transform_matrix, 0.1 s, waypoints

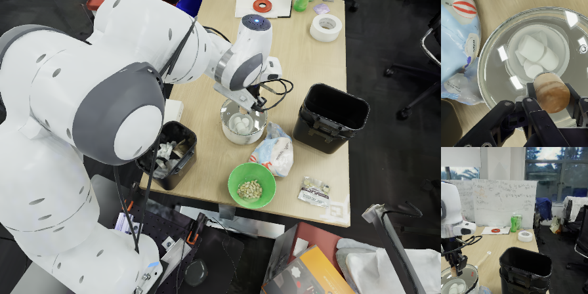R 578 -122 138, 0 0 -100, 27 96 0, 36. Camera 74 -262 885, 40 19 -90, 41 -91 -1
matrix: -0.963 0.269 0.001 0.578 0.269 0.963 0.000 -0.122 -0.001 0.001 -1.000 0.138; gripper: 0.036

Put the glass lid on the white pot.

matrix: -0.961 0.277 -0.002 0.583 0.277 0.961 0.002 -0.123 0.003 0.002 -1.000 0.124; gripper: 0.000
